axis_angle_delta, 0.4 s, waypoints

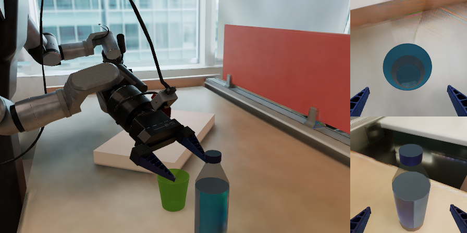R 405 -544 164, 47 -80 -38, -86 -51 0, 103. L 422 599 112, 18 69 -71, 97 -26 -1, 103. Camera 195 -1119 467, 29 91 -31, 95 -30 -1

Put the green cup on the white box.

right position: 0.3 0.1 0.5; rotation: -0.78 -0.41 0.48 3.2; gripper: 10.3
left position: -0.1 0.1 0.2; rotation: -0.05 -0.84 0.55 0.3; gripper: 10.3
